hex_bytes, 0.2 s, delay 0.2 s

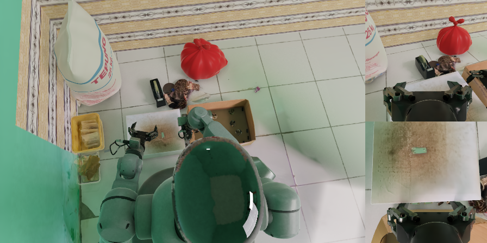R 24 1420 415, -22 97 9, -13 -12 98, 97. L -160 1263 397, 11 60 79, 99 1 -15, 97. Camera 1509, 1 95 31, 100 -2 0

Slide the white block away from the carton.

8AF80482B7FA8267F9000800800800800800800000
